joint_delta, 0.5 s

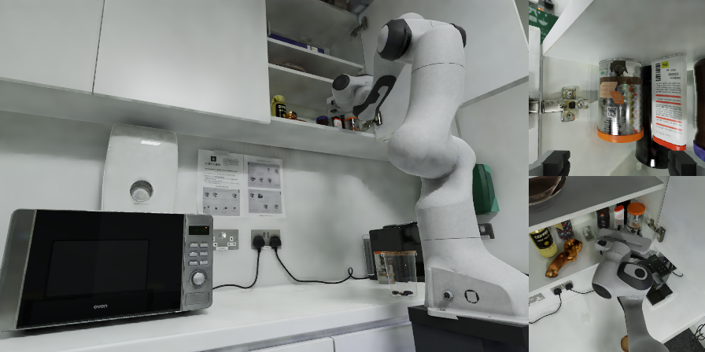R joints 10 -13 -32 -99 -90 155 -52, 563 -283 776, 69 -72 -2, 72 69 0, 70. Camera -426 622 145, 88 -40 26, -40 -91 -4

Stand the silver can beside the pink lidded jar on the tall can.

R482627431606597603472503
